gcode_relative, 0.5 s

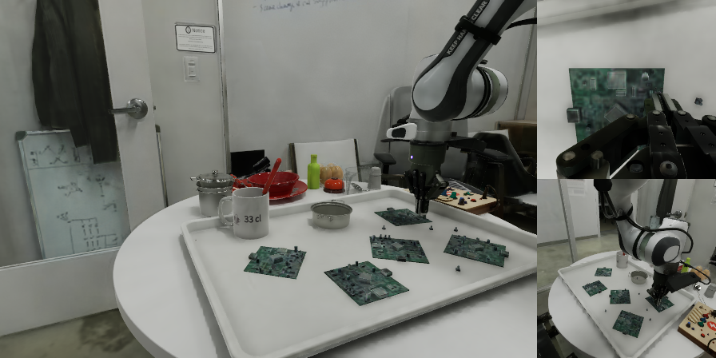R 570 -169 40, -1 -1 -100, -96 29 1, 2. Camera 129 497 305, 84 -47 -25, -49 -87 -2

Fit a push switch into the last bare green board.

G91 G1 X-0.1 Y0.1 Z-6.7 A0.0 B0.0 C0.0 S0.0
